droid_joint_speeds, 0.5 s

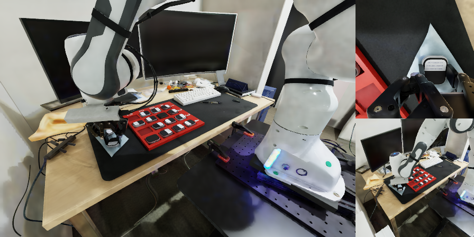R joints 43 31 -5 -118 3 148 72, 461 365 20, 0 0 -100, 60 80 0, 41. Camera -3 475 368, 61 -60 -52, -70 -72 1

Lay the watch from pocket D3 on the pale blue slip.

[0.00, 0.00, 0.00, 0.00, 0.00, 0.00, 0.00, 0.36]
